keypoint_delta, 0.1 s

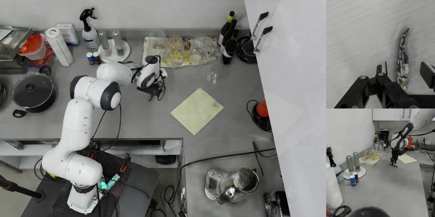R -67 1441 847, -1 100 -2, -93 -1 38, 53. Camera 1474, 0 89 45, 100 0 0

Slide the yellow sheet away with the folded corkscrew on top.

R502512502499499506508499503
